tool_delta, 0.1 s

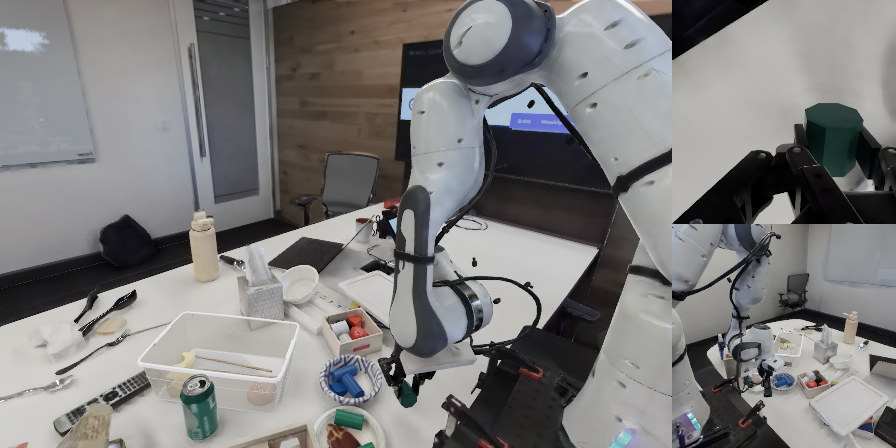R 171 590 560, 1 100 0, -98 1 -22, 38. Camera 657, 1 35 94, 100 -3 0

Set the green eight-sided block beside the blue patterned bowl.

R496509538499500498463
